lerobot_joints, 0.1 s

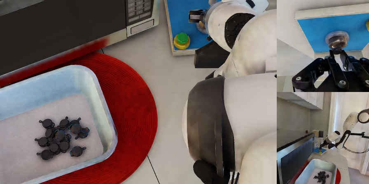R joints -19 70 -13 -80 -40 199 43, 760 -294 73, 65 -21 -73, 32 95 1, 22. Camera 162 90 954, 45 -14 -88, -31 -95 0
{"j1.pos": -18.8, "j2.pos": 69.9, "j3.pos": -12.5, "j4.pos": -80.2, "j5.pos": -40.0, "j6.pos": 199.3, "j7.pos": 42.7, "grip.pos": 25}

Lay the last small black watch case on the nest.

{"j1.pos": -18.8, "j2.pos": 71.4, "j3.pos": -11.9, "j4.pos": -78.0, "j5.pos": -40.7, "j6.pos": 197.6, "j7.pos": 42.0, "grip.pos": 13}
